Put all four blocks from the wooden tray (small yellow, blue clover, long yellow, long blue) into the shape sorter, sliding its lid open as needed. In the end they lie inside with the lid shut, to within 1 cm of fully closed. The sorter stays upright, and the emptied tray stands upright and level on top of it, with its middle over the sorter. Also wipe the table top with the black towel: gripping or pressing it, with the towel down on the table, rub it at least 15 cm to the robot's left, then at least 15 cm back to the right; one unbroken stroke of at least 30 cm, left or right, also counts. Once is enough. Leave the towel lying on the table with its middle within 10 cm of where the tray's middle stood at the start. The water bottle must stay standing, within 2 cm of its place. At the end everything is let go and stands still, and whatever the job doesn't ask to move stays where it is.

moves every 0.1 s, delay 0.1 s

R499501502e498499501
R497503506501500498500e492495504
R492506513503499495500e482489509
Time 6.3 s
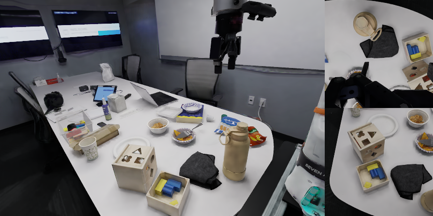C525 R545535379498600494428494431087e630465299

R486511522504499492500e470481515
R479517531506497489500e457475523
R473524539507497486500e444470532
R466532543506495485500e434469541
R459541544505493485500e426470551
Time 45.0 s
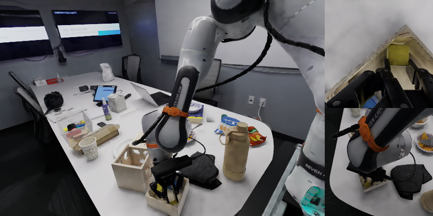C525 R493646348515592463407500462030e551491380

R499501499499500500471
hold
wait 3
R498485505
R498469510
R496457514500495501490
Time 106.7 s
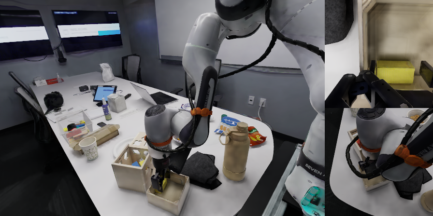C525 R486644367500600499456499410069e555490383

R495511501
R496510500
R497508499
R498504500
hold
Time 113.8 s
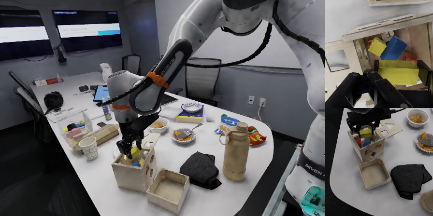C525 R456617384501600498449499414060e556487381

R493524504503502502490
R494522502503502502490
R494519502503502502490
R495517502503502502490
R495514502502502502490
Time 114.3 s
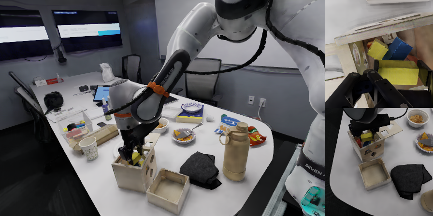C525 R456624384502600498449499414060e553492383

R495514502502502502490
R496513502502502502490
R497510501503502502490
R499506500503502502490
R499504500503502502490
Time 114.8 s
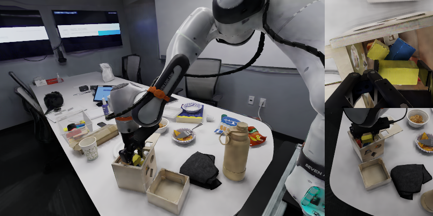C525 R456627385501600498449499414060e552494383

R499503500502502501490
R499503500502502501490
R499503500502502501490
R499503500502502501514
R499503500502502501508
R499503500502501501508
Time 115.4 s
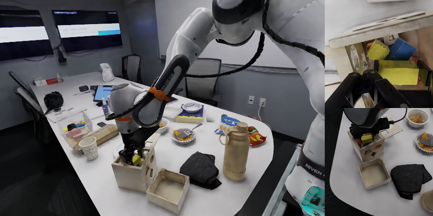C525 R456627385501600499448500414065e552494383

R499502499
hold
hold
hold
hold
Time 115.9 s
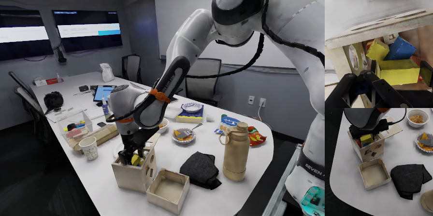C525 R455628385500600500448500415067e552494383

hold
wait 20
R500485500
R500469500
R501456500500504500500
R504449500500507499500
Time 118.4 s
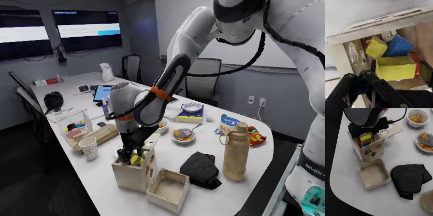C525 R454623385498600500448499415067e554491383

R510455507500515497500
R513464513499521497500
R516478522499525497460
R517490529498527497460
R518498533498528497460
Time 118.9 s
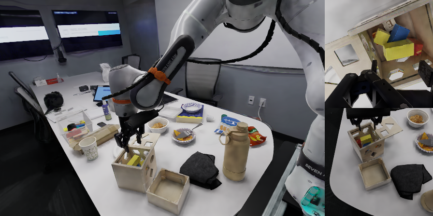C525 R456610391497600502431499428056e559484381

R517502536498529497460
R514502536498529498460
R510500536498529498463
R508498536498529499472
R507498537498529499481
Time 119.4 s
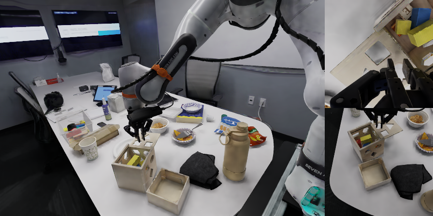C525 R462611405499600502411500455011e562483382

R507498537498529499490
R507499537498529499500
R507500537498529499500
R507501536498529499500
R507501536497529499500
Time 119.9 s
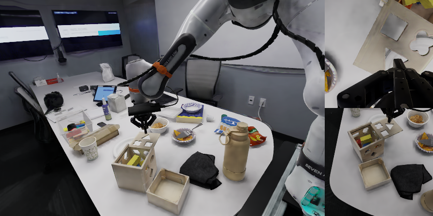C525 R466610421499600503401499488000e563484384

R507502535497529499500
R506504535496528499500
R506506535496528499500
R503520528496522499500
R501534521496515499500
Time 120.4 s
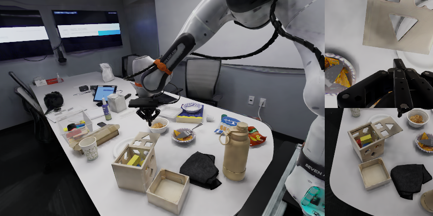C525 R471609435499600504402498521000e563486386

R497545509495509499500
R492550502496505499500
R487539493497503500500
R483526488
R483515484
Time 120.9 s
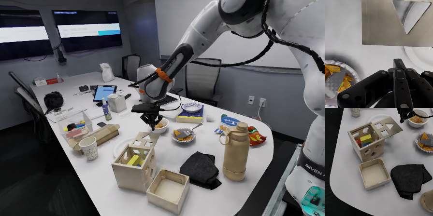C525 R472621436499600500404500527000e562492389

R484508483
R486506482
R489506481
R491506479
R491506477
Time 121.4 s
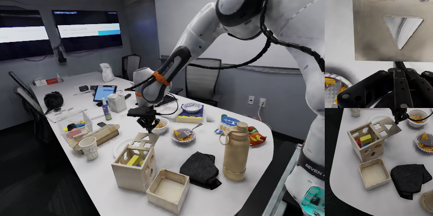C525 R468622430499600500404499527000e559492388

R492505475
R492504474
R492503474
R493503474
R493502474
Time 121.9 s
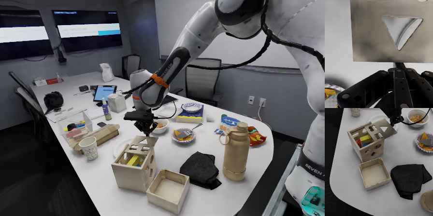C525 R465623423499600500404499527000e557491386

R493502474
R492502474
R492502473
R492502473
R492502473
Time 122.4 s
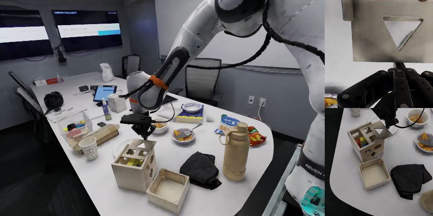C525 R463623415499600500404499527000e556490384

R493502475
R493502477
R494502480
R496502485
R496502486
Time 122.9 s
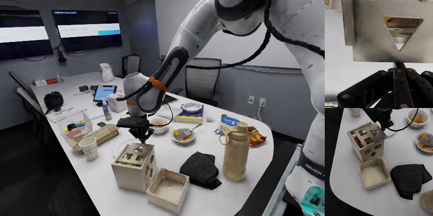C525 R462623409499600500404499527000e555489382

R496502486
R495502485
R495502484
R496502485
R496502488
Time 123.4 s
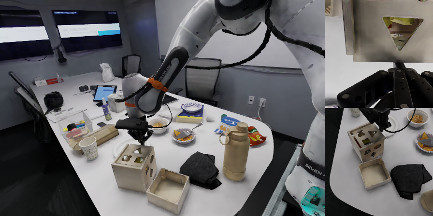C525 R461623406499600500404499528000e554489381

R497502491
R498502493
R498502494
R498502494
R498502494
R498502496
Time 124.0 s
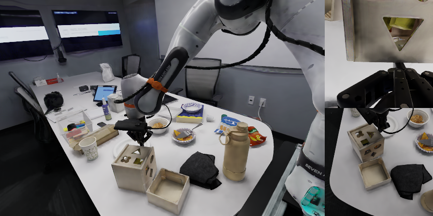C525 R460623404500600500404500528000e554488380

R499502498
hold
R501501502
R501501502
R501501502
R501501502
R500500502
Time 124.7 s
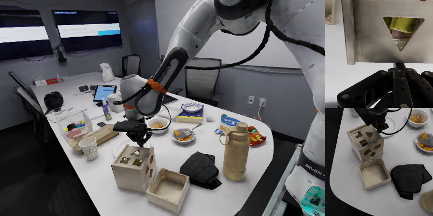C525 R460623403500600500404500528000e553488380

hold
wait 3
R504496511
R508492522500498500500
R515489526500490500536
R521486526500482500536
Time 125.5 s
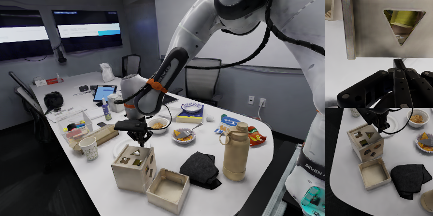C525 R461622407500600501404500527003e554488380

R527488515500476499534
R531491503500472498525
R533495490499471498517
R533498482499470499508
R532499479499470500500
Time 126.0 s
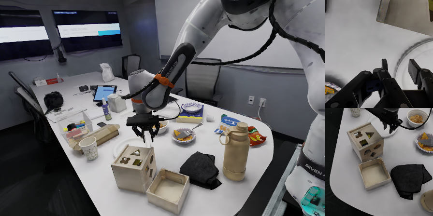C525 R470621411501600502400501498037e560485382

R531499478500470500500
R531499478500470500500
R530499479500470500500
R529499478500470500500
R528499478500470500500
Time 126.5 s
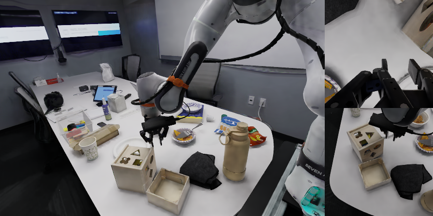C525 R481623404502600503407503464037e565481382

R526499477500470501500
R524500476500470501500
R524502470500471501500
R525504465499472501500
R519502471499479501500
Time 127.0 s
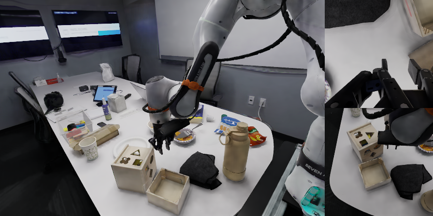C525 R490626394501600503424503435037e568478381

R515502471499480501500
R511502473499480501500
R509502474499481501500
R505500481499485502500
R503499484499487502500
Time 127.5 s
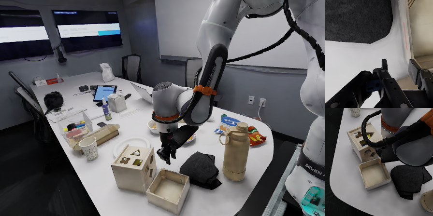C525 R495630383502600501439502421037e569477380

R501499487500488502500
R501499488500489502500
R500499488500490501500
R499498490500491501500
R497498491500491501500
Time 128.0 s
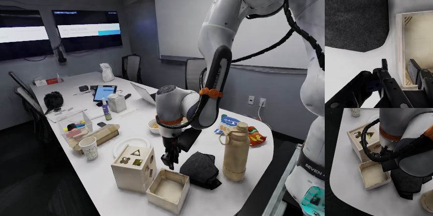C525 R498631379502600500447501415037e569477380

R496498492500491502500
R496498492500491502500
R497498493500492502500
R496498496500494502500
R495497498500495502500
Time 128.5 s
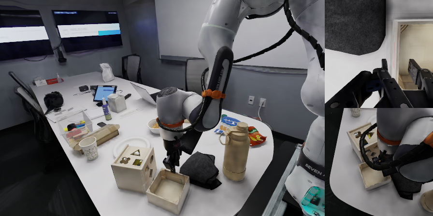C525 R499632375501600500452501412037e568477379

R495497500500496502500
R495497501500497502500
R495497501500497501500
R495497502500497501500
R495497502500497501500
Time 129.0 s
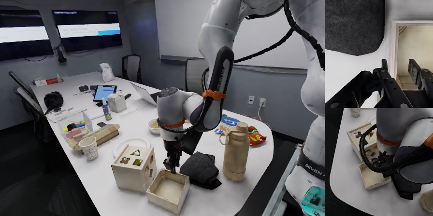C525 R498632375501600500454501411037e568477379

R495497502
R496497502
R497497502
R499498501
hold
